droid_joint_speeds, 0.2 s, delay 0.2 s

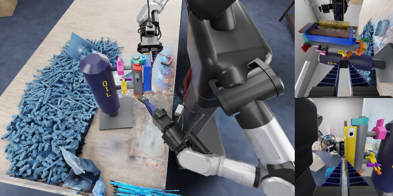R joints -38 -92 63 -121 -8 -52 -42, 236 -74 328, -2 100 1, 100 2 0, 12. L joints 28 49 -13 -126 -21 -37 124, 266 100 269, 53 -84 11, -3 -14 -99, 24. Camera 278 469 887, -3 -53 -85, -100 5 0

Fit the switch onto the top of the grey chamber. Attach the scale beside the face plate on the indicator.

[0.45, -0.18, -0.12, -0.34, -0.85, 0.34, -0.69, 0.68, -0.22, 0.50, 0.01, 0.05, 0.34, -0.10, -0.71, 1.00]
